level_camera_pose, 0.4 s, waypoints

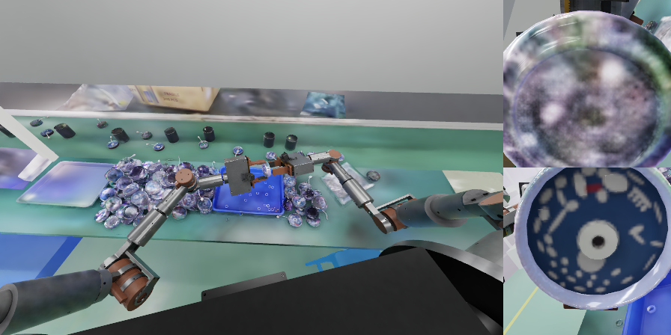R 86 547 434, -97 0 -26, -23 51 83, 72. L 47 544 422, 96 -1 26, 14 86 -49, 63. Base. Head -11 52. Camera 755, 0 78 63, 100 0 0
R522637359403500474477551583072 L512636355596499526514586451063 B500500500 E500500

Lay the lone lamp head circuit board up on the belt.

R518637357403500474477551583066 L512636355596499526514586451023
